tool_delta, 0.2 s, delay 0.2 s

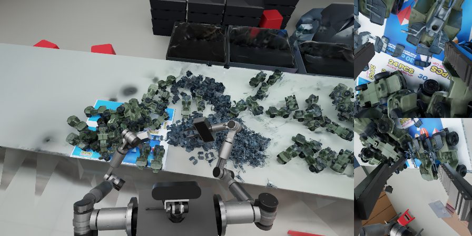R 73 1092 605, -78 61 15, 50 74 -44, 45. L -214 1220 600, 19 94 27, -95 25 -21, 65. Camera 1384, 1 83 55, 100 -1 0

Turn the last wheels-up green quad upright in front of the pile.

R500500500500500500501 L433441489532482430522
